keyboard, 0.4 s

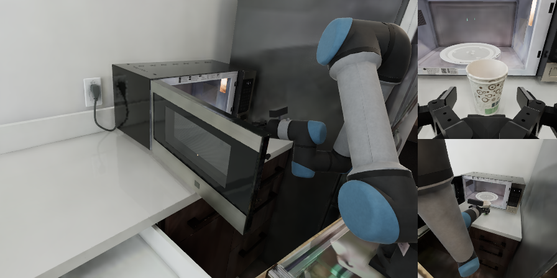R 195 376 971, -70 26 66, 68 0 73, 85. Camera 504, 4 42 91, 100 -10 0

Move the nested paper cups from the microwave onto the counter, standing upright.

> x1
